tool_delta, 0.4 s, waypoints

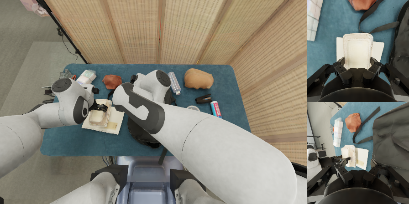R -148 634 248, -57 82 6, 81 58 -8, 85. L -336 722 220, -2 100 1, 100 2 -6, 85. Camera 835, 1 93 36, 100 -1 0

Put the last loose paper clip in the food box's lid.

R500500500500501500501 L498498504500500500500
